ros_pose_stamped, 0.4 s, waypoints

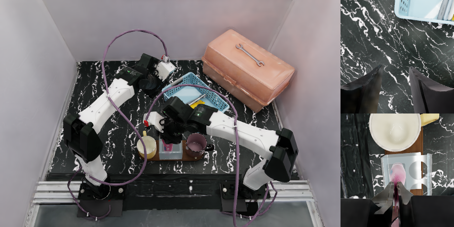R 159 30 177, 1 59 -80, 100 -5 -3, 6. L 391 92 209, 57 -26 -78, -68 -68 -27, 38. Camera -170 15 943, 51 0 -86, 0 -100 0
right_pose: {position: {x: 0.1595, y: 0.0301, z: 0.1771}, orientation: {x: -0.693, y: -0.650, z: -0.217, w: 0.225}}
right_gripper: {position: 0.0061}
left_pose: {position: {x: 0.3910, y: 0.0922, z: 0.2091}, orientation: {x: -0.854, y: 0.400, z: -0.333, w: 0.002}}
left_gripper: {position: 0.0385}

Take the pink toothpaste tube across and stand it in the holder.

right_pose: {position: {x: 0.1599, y: 0.0295, z: 0.1722}, orientation: {x: -0.697, y: -0.651, z: -0.203, w: 0.221}}
right_gripper: {position: 0.0341}
left_pose: {position: {x: 0.3910, y: 0.0919, z: 0.2088}, orientation: {x: -0.854, y: 0.399, z: -0.333, w: 0.002}}
left_gripper: {position: 0.0387}
